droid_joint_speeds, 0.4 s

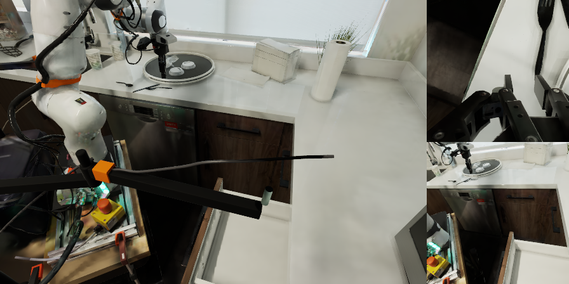R joints 32 16 20 -112 -7 124 71, 372 457 98, -5 -4 -100, 28 96 -6, 31. Camera 157 -695 615, 30 70 -65, 92 -40 0

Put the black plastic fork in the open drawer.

[0.04, 0.16, -0.01, -0.02, -0.04, 0.23, 0.09, 0.66]
